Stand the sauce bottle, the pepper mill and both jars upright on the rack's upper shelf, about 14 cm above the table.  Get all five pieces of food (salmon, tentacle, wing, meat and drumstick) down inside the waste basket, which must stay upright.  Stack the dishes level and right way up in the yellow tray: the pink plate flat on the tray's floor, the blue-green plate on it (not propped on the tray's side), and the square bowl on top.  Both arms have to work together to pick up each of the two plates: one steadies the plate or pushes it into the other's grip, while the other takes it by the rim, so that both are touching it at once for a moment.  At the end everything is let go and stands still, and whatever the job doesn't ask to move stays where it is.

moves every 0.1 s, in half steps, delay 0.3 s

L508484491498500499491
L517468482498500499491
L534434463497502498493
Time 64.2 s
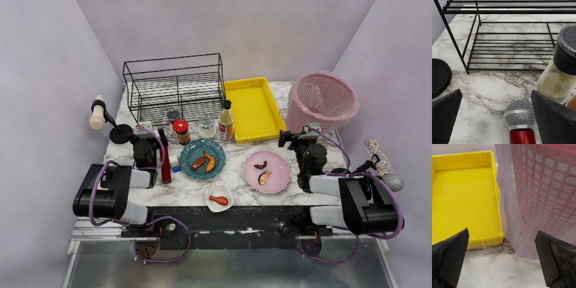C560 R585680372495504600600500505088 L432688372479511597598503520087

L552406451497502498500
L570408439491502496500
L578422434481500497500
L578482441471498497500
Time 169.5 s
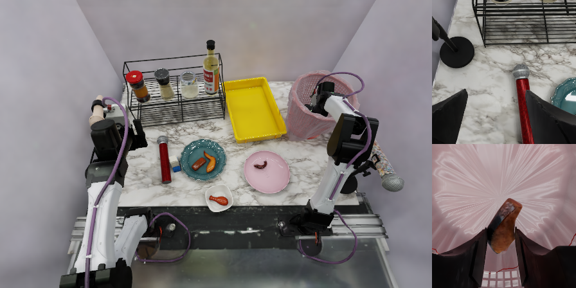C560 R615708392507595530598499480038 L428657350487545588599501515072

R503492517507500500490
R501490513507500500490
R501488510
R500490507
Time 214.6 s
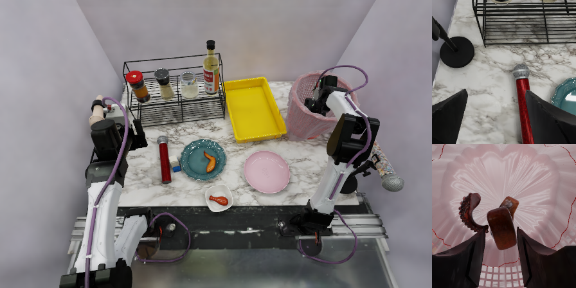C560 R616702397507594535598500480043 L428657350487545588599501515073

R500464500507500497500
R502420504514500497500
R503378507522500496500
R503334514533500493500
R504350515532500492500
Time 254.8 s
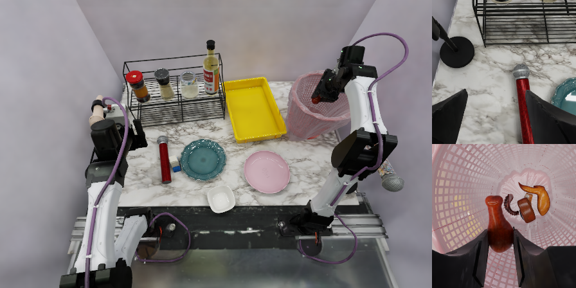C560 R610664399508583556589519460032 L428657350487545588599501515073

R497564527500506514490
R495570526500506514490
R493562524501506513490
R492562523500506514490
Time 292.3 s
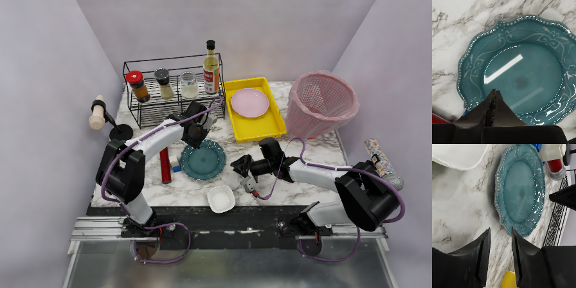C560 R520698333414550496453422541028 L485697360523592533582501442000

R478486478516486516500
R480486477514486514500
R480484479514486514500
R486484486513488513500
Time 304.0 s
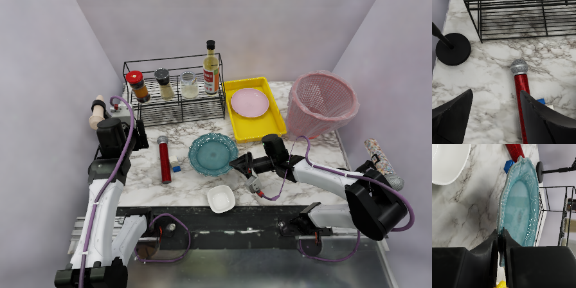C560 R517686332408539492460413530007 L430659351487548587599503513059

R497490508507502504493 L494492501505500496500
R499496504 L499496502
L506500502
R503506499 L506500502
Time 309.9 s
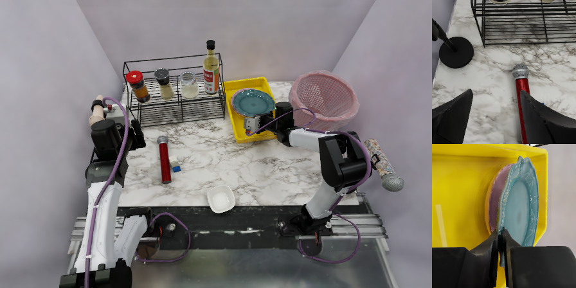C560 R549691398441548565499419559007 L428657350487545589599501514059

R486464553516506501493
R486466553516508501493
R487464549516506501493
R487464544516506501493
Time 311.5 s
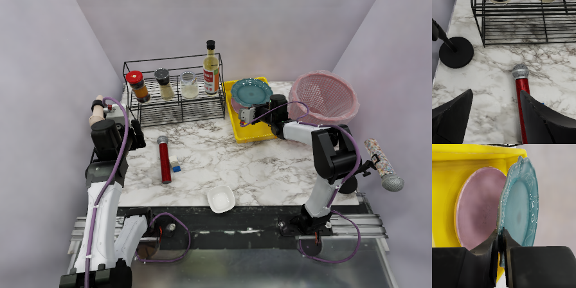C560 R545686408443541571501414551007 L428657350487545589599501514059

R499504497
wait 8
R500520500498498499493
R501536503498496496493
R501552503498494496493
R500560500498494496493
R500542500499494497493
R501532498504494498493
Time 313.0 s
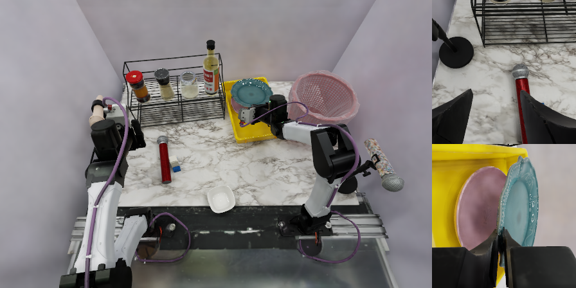C560 R545690409444543571501415553007 L428657350487545589599501514059

R502524497506494499493
R502526497506494499493
R503526492
R505532489
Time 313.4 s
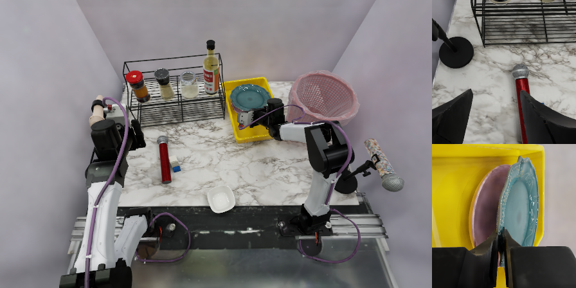C560 R545695410444544570500416554007 L428657350487545589599501514059

R506534487
R506536487
R506538487
R507538486
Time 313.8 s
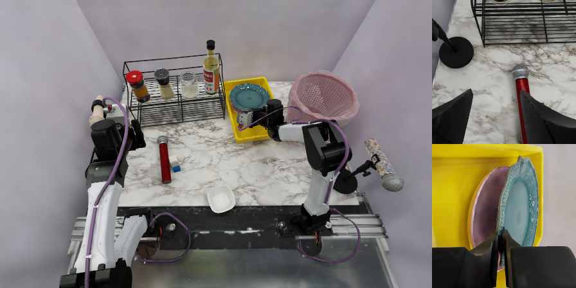C560 R544697410443543570500415552007 L428657350487545589599501514059

R507532486
R507524486
R506518487
R506514487
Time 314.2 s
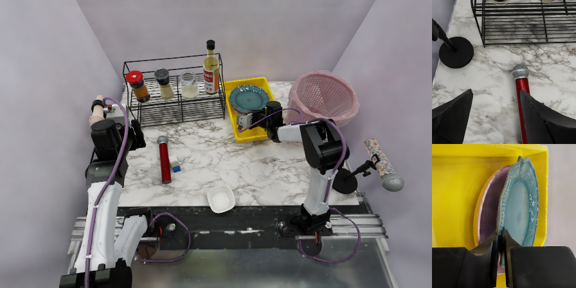C560 R544700410443543570500415553007 L428657350487545589599501514059

R506516487
R507518486
R506516487
R504510491
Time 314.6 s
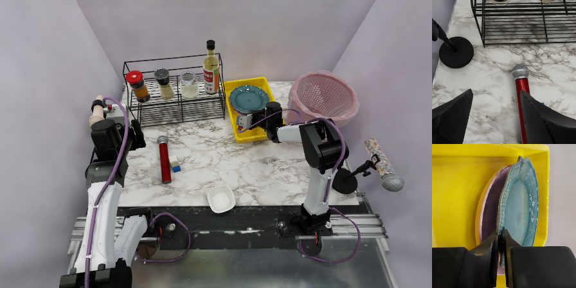C560 R544700410443543570500415552007 L428657350487545589599501514059

R502504497
R501504498
R503502499
hold
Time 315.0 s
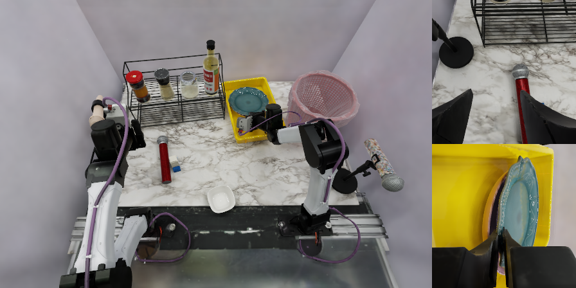C560 R544702408442543569498415552007 L428657350487545589599501514059

hold
R507502500
R512502501
R511502502
R507502500
hold
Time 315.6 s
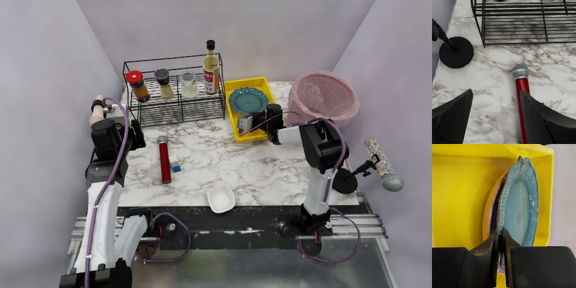C560 R545702409441543569498415552007 L428657350487545589599501514059

hold
hold
hold
R498520489488500499514
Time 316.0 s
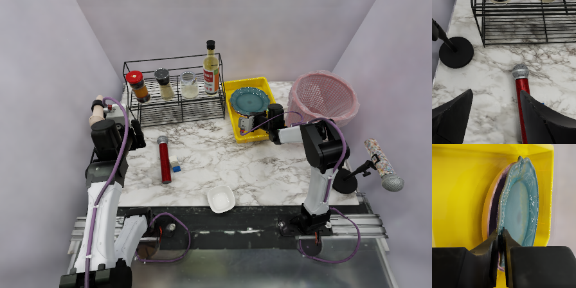C560 R546702409442543569498415552007 L428657350487545589599501514059

R499538480479502498500
R501548474469502499506
R505560467458504498494
R506562466448504499500
R508560467441506499500
R507556464435506500504
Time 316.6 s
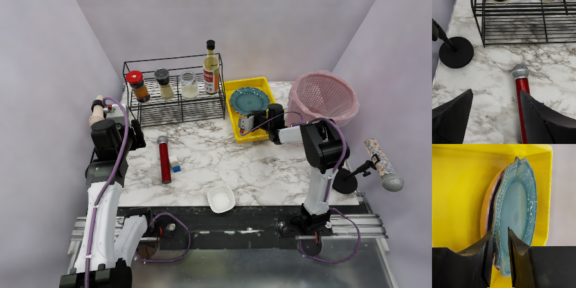C560 R546702409442544569498415552015 L428657350487545589599501514059

R507554461433506499505
R507552457432506500508
R508554455431506499505
R511554455430506501506
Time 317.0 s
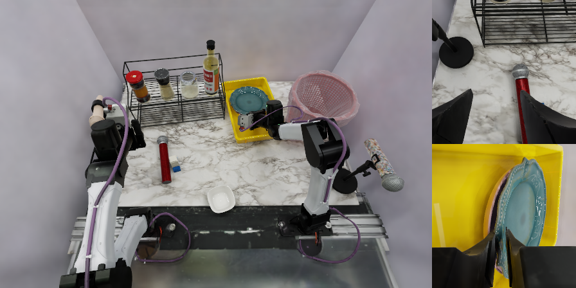C560 R545703410442551563497421562016 L428657350487545589599501514059

R510556453430506501500
R511558452431506499506
R510558449429506498500
R510548446429506498506
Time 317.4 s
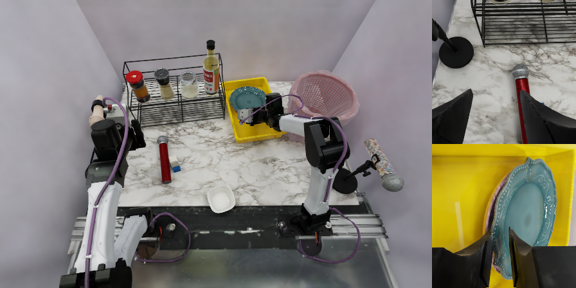C560 R545702410441561554497432573024 L428657350487545589599501514059

R510544442429506498500
R510528435429506498500
R510514427429506498500
R511492416438506499500
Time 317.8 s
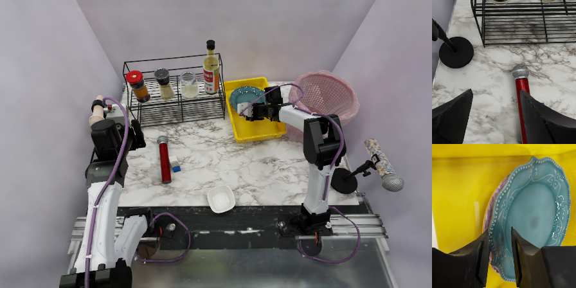C560 R545702411442569544497444583030 L428657350487545589599501514059

R510474406448506499500
R508450385457510500500
R505414371464512500500
R491416359469520503500
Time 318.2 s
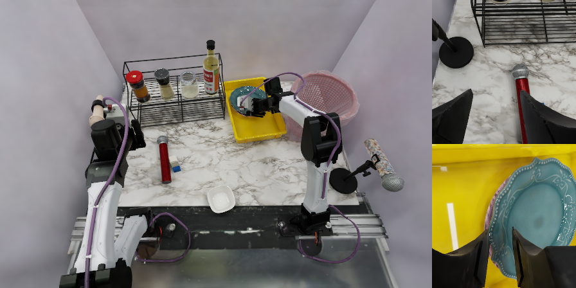C560 R544699408442575533496457590031 L428657350487545589599501514059

R479446349468526505500
R465498344463532504500
R478538382462528499500
R485546396465534498500
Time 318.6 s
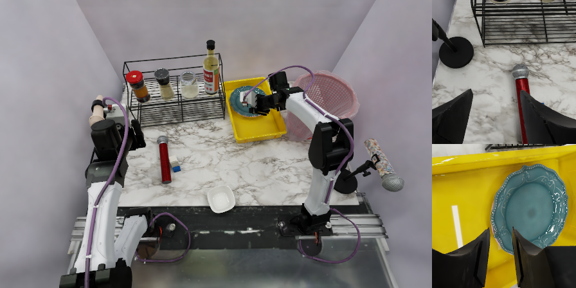C560 R543681398440571537502455589031 L428657350487545589599501514059

R490536404471540500500
R484530388473544501500
R484518405476534500500
R481510413480536501500
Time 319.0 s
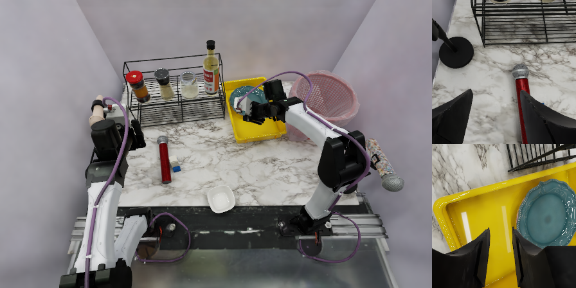C560 R537682385441571538511461591031 L428657350487545589599501514059

R489520416480542501500
R488538396477546499500
R494538409476538496500
R494530416479540498500
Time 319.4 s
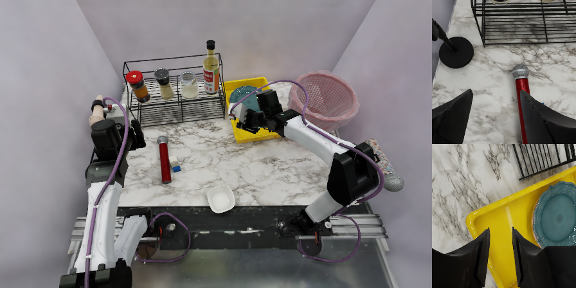C560 R531678375441567545523460589031 L428657350487545589599501514059

R499530422479544498500
R497540404479548498500
R502540417479540496500
R505538421482542495500
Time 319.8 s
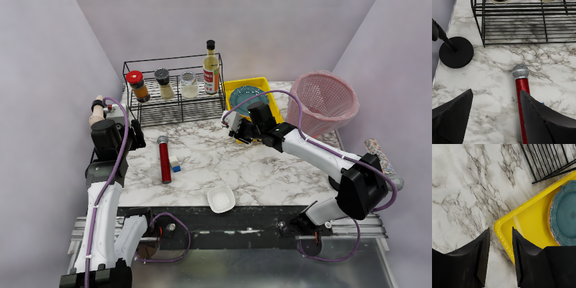C560 R524677364444565551534462586031 L428657350487545589599501514059

R509538426484546494500
R503544413484550494500
R509544422484540492500
R514540430487544494500
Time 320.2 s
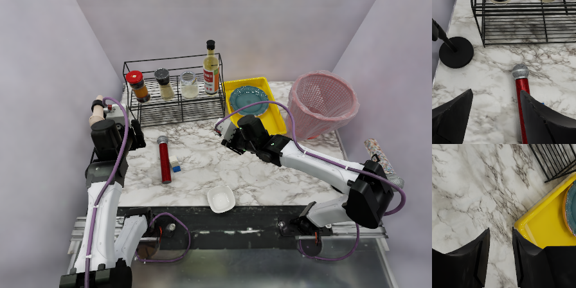C560 R517677354446563556545465582031 L428657350487545589599501514059

R520540434488550492500
R513544420490552493500
R518544430491542489500
R523550436490546486500
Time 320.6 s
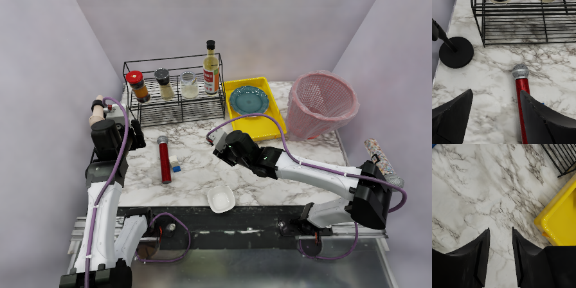C560 R511677343450561561556469577031 L428657350487545589599501514059

R526556443492550483500
R518558430492552483500
R518544440495542482500
R521534447497544486500
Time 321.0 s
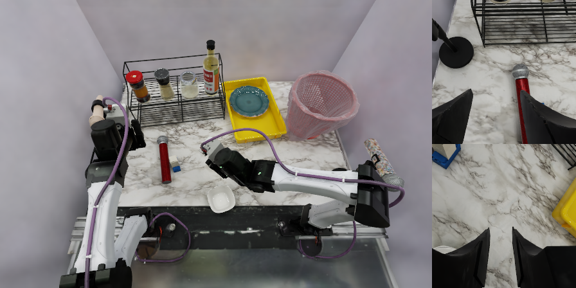C560 R506678332454559566566474570031 L428657350487545589599501514059

R525530452502550487500
R517532439503552485500
R524534446503542481500
R532534452506542480500
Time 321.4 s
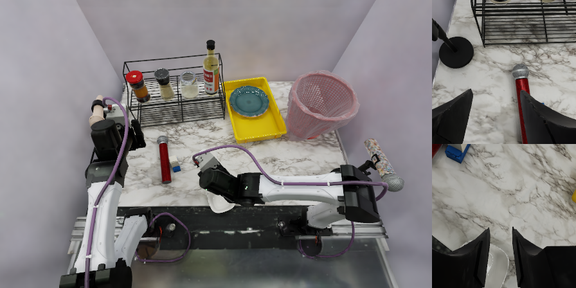C560 R499681321460560569575479563031 L428657350487545589599501514059

R543528464509544480500
R536522464511542481500
R534522463512536479500
R549520480513530477500
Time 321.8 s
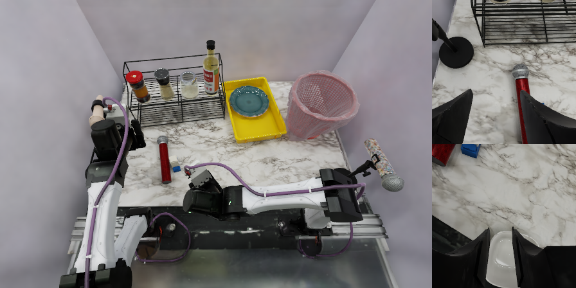C560 R493684311467562571583483553031 L428657350487545589599501514059

R556514492516528477500
R556510499517526475500
R550506497517522475500
R548508496518520473500
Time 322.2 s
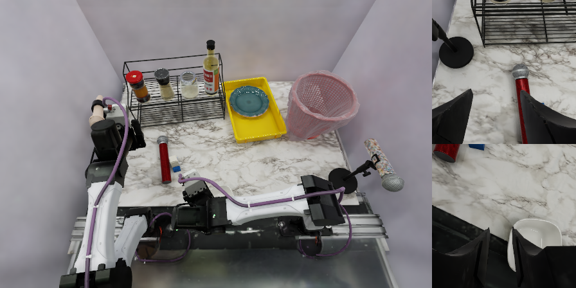C560 R490686303473563573588486545031 L428657350487545589599501514059

R552508498518518473500
R552506501521516473500
R549504502521516473500
R552502506521514473500
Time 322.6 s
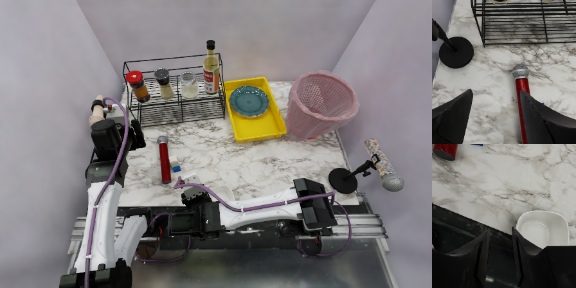C560 R488687300476563574591488540031 L428657350487545589599501514059

R553500511521512473500
R557500516521510473500
R557498519521508473500
R554496520521506473500
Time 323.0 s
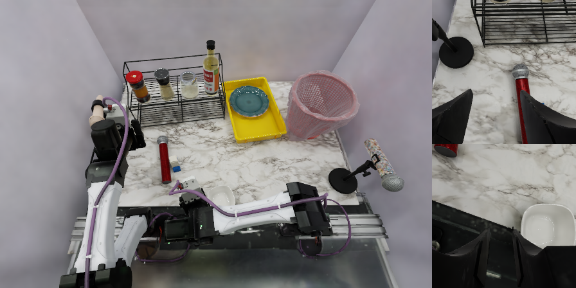C560 R487688298478563574592489536031 L428657350487545589599501514059

R553498518519506472500
R549496516518504473500
R546494514514502476500
R543494512510500478500
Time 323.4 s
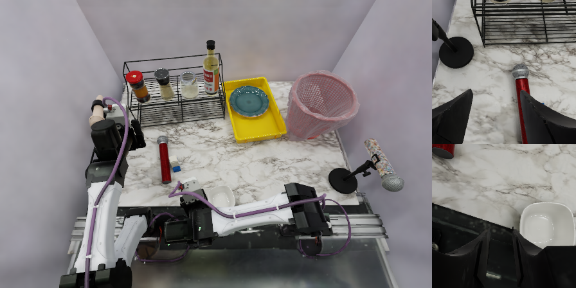C560 R488688298481561577593486534031 L428657350487545589599501514059

R538496508506500480500
R530498506501500484500
R522500503499500487500
R513500502498500492500
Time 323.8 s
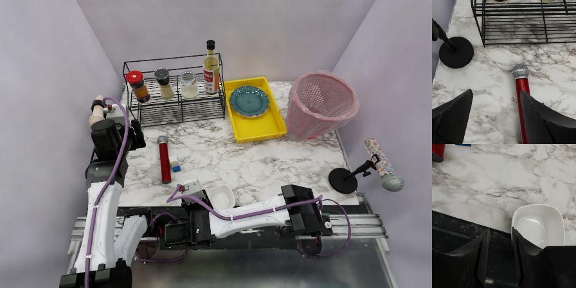C560 R491688300486558580593480531031 L428657350487545589599501514059

R507500500
hold
hold
R497500498
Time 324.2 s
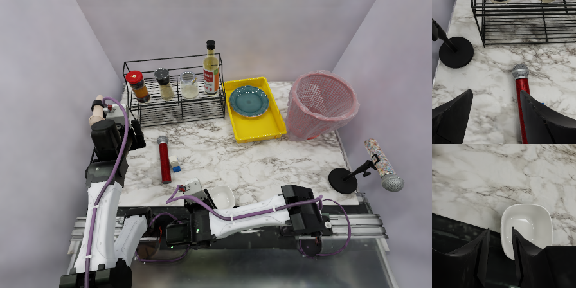C560 R494687300489558581591474531031 L428657350487545589599501514059

R496502499
R496500499
R497502498
R497502498
R497502498
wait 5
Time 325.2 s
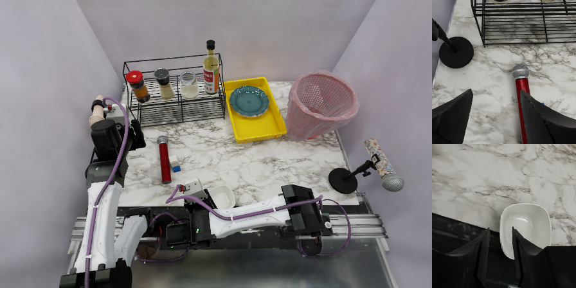C560 R494687300489558581591474531031 L428657350487545589599501514059

R502518501
R505536503
R511556505
R520572506
R520564506
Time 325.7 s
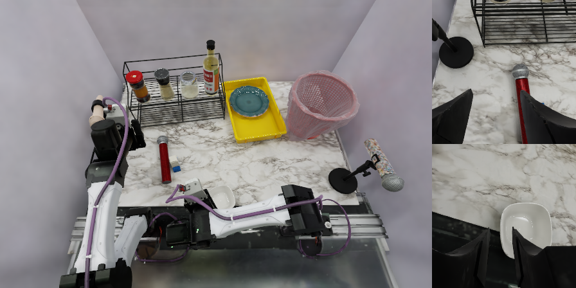C560 R494688300488558580592475531031 L428657350487545589599501514059

R516556506
R511548505
R516546506
R516538506
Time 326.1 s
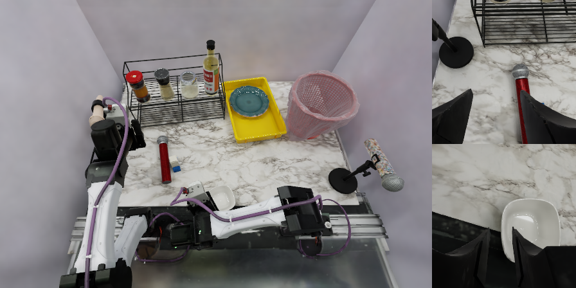C560 R495695300488559580592476532031 L428657350487545589599501514059

R518538505502498494500
R518536505502498494500
R520540506503498492500
R520538506503498492500
